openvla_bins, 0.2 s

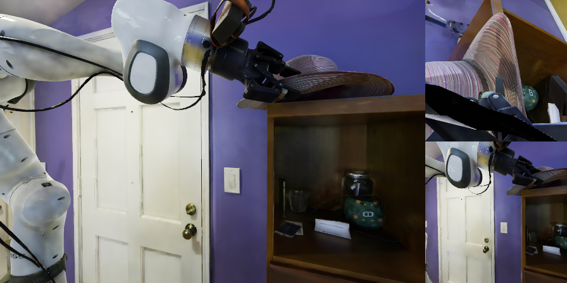R 161 -113 355, 94 34 10, -25 85 -47, 50. Camera -84, -1 -100 -2

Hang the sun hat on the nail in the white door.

128 128 128 128 128 128 148
